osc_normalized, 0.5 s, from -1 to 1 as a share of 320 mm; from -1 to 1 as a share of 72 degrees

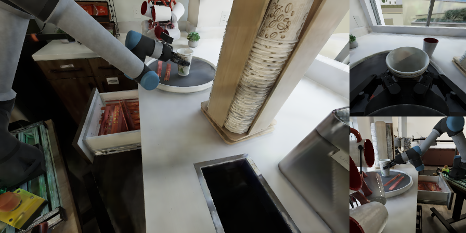R 790 24 105, 87 -23 -43, -26 -97 0, 79. Camera 271 -527 403, 47 56 -68, 78 -63 2

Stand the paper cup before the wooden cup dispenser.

[-0.002, 0.001, 0.032, 0.000, 0.000, 0.000, -0.85]
